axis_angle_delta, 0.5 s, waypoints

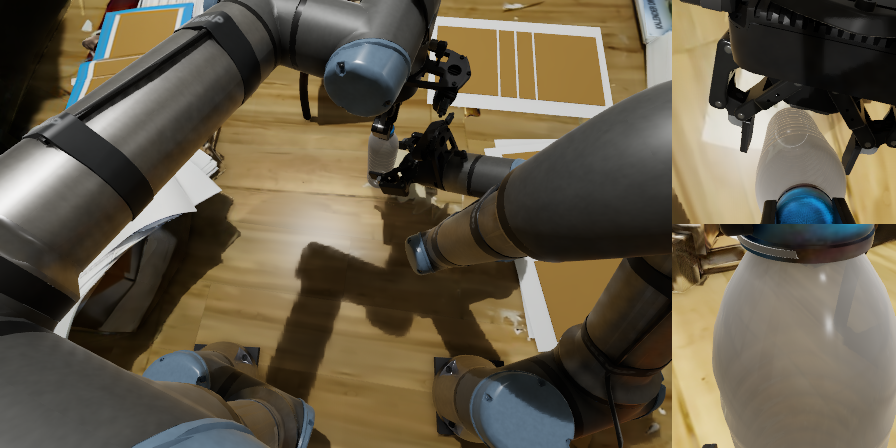R 471 -60 106, 43 75 -50, 87 -50 0, 87. L 464 -60 230, 4 -1 -100, -96 28 -4, 31. Camera 80 -5 757, 34 5 -94, 5 -100 -3

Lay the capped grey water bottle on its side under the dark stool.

right position: -4.1 -7.2 6.5; rotation: -0.47 0.14 -0.87 0.1; gripper: 8.8
left position: -0.1 0.0 -0.2; rotation: 0.31 0.77 0.56 0.4; gripper: 0.0
